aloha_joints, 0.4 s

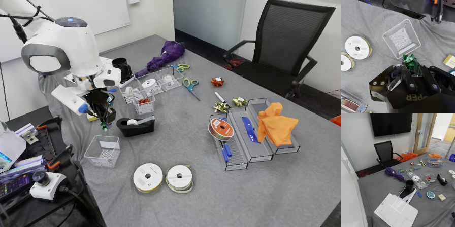R joints -15 -4 -15 -155 -2 150 -42, 348 -191 146, -3 2 -100, -22 97 3, 28. Camera 271 -752 633, 39 63 -67, 81 -58 -7
[-0.254, -0.063, -0.253, -2.702, -0.029, 2.610, -0.734, 0.31]

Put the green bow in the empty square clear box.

[-0.319, -0.133, -0.278, -2.784, -0.075, 2.663, -0.584, 0.31]
